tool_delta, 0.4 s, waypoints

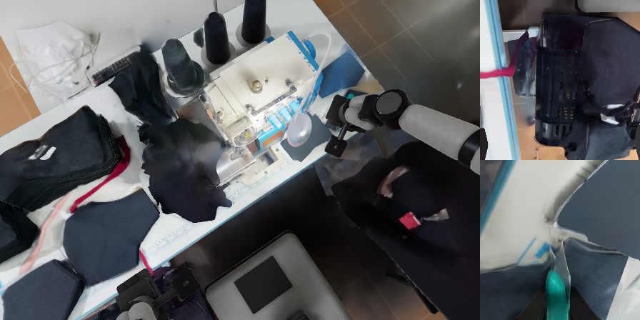R 278 820 295, 9 98 18, -91 1 42, 13. L -173 705 -147, 1 100 -3, 55 -3 -83, 89. Camera 842, 0 98 22, 100 0 0

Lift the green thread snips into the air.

R499499489500500500493 L502499497502498510500
